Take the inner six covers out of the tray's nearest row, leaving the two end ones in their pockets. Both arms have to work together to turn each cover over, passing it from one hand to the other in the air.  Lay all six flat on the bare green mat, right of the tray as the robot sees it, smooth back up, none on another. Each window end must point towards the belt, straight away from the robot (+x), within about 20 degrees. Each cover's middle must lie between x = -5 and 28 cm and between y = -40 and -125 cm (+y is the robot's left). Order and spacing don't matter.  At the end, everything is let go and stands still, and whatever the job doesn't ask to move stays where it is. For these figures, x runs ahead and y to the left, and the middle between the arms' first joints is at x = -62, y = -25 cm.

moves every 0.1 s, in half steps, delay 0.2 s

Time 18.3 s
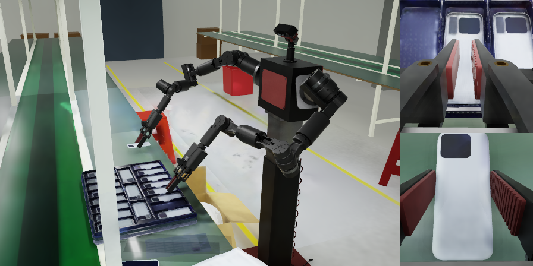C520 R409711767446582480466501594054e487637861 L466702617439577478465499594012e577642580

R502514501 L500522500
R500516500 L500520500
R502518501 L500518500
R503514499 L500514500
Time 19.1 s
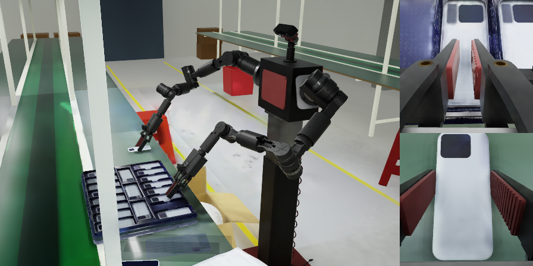C520 R410716767446582480466501594054e489640860 L465709616439576479467500594012e578644580

R500502500500500500512 L502504501501500498524
R500500500500500500510 L502504501501500498518
L502504501500500500507
L502504501500500500505
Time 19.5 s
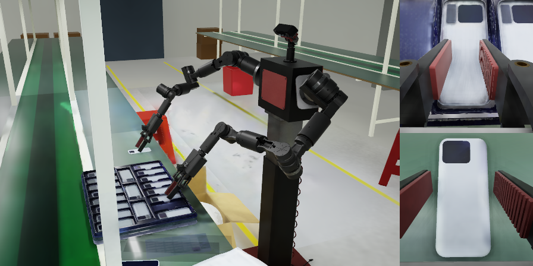C520 R409717767446582480466501594063e489640860 L465709616439576479467500594030e579644580

L504504501
L504504501
R500494500 L502498501
R500488500 L502492501
R500480500500500500507 L501484498
R500474500500500500507 L497476497
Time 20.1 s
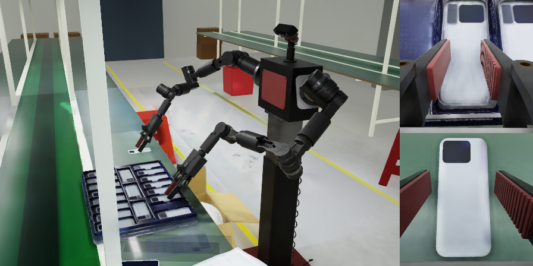C520 R410717767446582480466501594063e489640860 L465709616439576479467500594031e579644580

R498470499500500500506e486474503 L497472497
R498470499e486474503 L498470499
R498480499 L500482500
R500482500 L498482499
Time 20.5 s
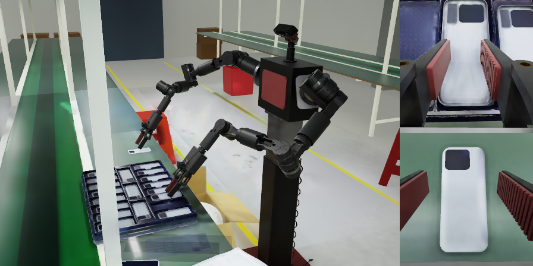C520 R409712767446582480466501594068e487637861 L466705616439577479467500594031e578643579

R500476500 L500476500
R498482499 L499482502
R498494499 L499494502
hold
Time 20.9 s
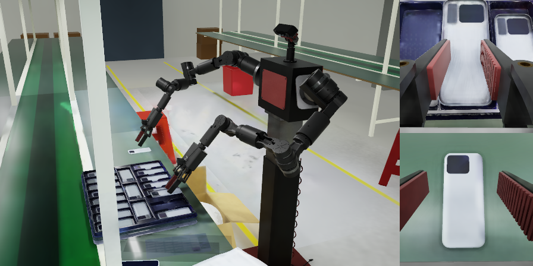C520 R410708767447582480466501594068e486634861 L465701616439577479467499594031e577642579

hold
L481486512505496504500e488498510
L432444548519488513500e458496538
L377390598537480522500e425490577
L343342650554476528500e400476612
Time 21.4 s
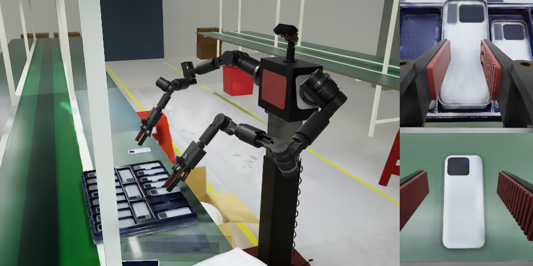C520 R410707767446582480466501594068e486634861 L462698618438576480464496593031e574641582

L343312692566474528500e392456639
L365302719570478523500e398438657
L401312732565486515500e417426659
L439338720557492508500e440422646
